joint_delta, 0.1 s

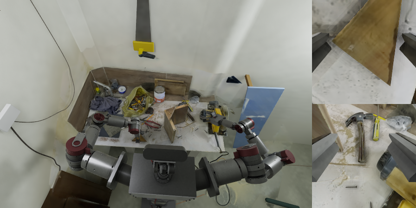R joints 115 -34 -106 -97 67 52 -4, 501 -334 224, 62 44 -65, 57 -82 0, 59. L joints 24 75 14 -77 -71 62 5, 350 209 13, 0 1 -100, -100 -1 0, 79. Camera -183 17 1441, 53 4 -85, 6 -100 -1

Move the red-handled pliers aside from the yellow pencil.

R497499500502496495502501 L500500500500500500500502
